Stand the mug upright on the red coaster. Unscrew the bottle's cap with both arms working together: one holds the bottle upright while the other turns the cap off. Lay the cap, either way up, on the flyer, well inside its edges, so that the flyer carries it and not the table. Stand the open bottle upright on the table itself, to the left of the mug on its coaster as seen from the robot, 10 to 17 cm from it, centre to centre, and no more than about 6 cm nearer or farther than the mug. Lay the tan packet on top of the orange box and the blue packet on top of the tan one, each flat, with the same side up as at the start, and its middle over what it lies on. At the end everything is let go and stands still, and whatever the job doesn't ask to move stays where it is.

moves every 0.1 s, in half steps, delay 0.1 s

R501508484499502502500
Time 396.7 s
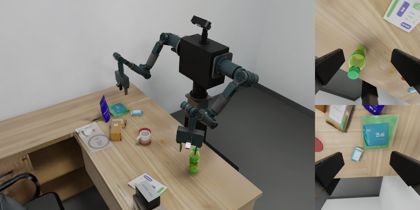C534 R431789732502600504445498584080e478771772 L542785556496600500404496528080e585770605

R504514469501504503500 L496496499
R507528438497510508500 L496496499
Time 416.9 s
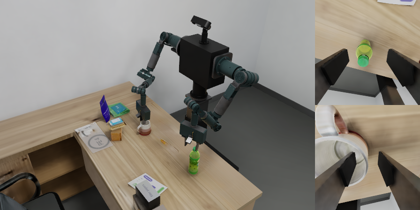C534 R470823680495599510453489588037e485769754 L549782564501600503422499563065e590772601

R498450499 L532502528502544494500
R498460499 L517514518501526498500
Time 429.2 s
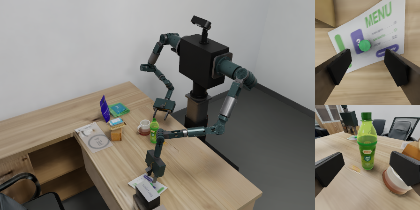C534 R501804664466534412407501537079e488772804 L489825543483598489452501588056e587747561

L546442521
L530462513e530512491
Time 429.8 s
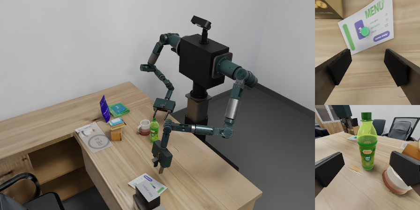C534 R501804664466534412407501537079e488772804 L497814548483598490453501588056e596749557

hold
hold
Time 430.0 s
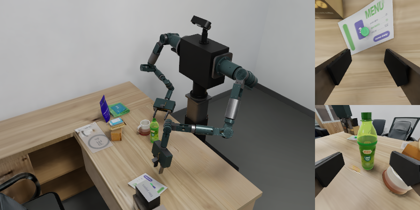C534 R501804664466534412407501537079e488772804 L497814548483598490453501588056e596749557

hold
hold
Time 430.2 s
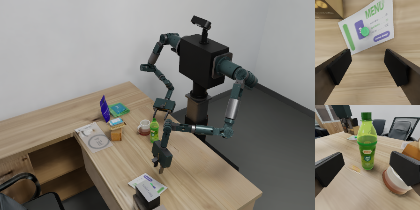C534 R501804664466534412407501537079e488772804 L497814548483598490453501588056e596749557

hold
hold
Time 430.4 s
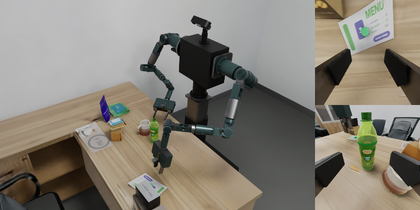C534 R501804664466534412407501537079e488772804 L497814548483598490453501588056e596749557

hold
hold
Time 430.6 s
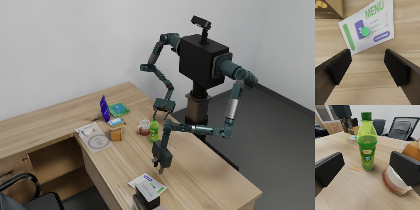C534 R501804664466534412407501537079e488772804 L497814548483598490453501588056e596749557

hold
hold
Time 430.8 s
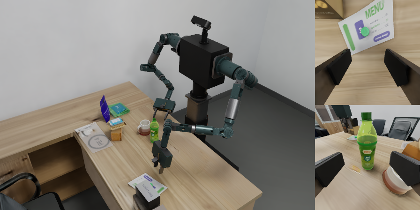C534 R501804664466534412407501537079e488772804 L497814548483598490453501588056e596749557

done
